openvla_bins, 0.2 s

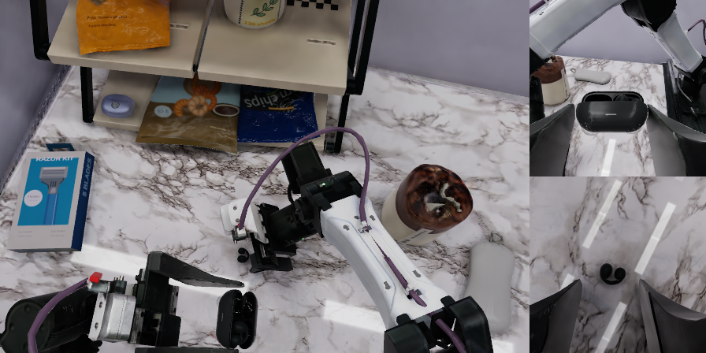R -28 130 758, -78 42 45, -25 -88 40, 58. L -45 172 523, 97 -5 -25, -6 92 -39, 69. Camera 777, 0 -39 -92

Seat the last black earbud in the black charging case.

128 128 128 128 128 128 142 128 128 128 128 128 128 70
